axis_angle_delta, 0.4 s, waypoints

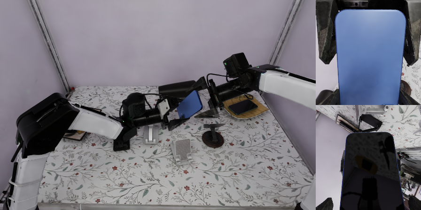R 336 -107 243, -4 90 -43, -84 -26 -47, 94. L 349 -72 200, 29 -96 1, -85 -26 -47, 72. Camera -172 1 668, 76 3 -65, 3 -100 -1

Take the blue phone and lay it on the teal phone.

right position: 0.4 0.1 -0.6; rotation: -0.65 0.19 -0.73 0.8; gripper: 9.4
left position: 0.0 0.0 0.0; gripper: 3.0
